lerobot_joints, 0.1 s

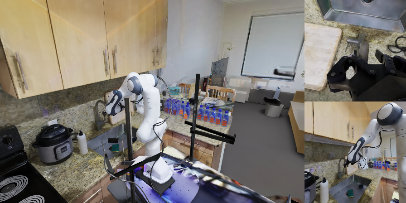R joints 4 -1 -7 -141 -6 181 -10, 629 -14 243, 64 -4 -77, -18 96 -20, 57. Camera -667 680 883, 66 -67 -34, -71 -70 0
{"j1.pos": 4.4, "j2.pos": -0.9, "j3.pos": -6.6, "j4.pos": -140.8, "j5.pos": -6.2, "j6.pos": 180.6, "j7.pos": -9.6, "grip.pos": 65}

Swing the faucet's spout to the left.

{"j1.pos": -3.0, "j2.pos": -2.9, "j3.pos": 2.6, "j4.pos": -142.5, "j5.pos": -22.1, "j6.pos": 181.8, "j7.pos": 16.9, "grip.pos": 64}
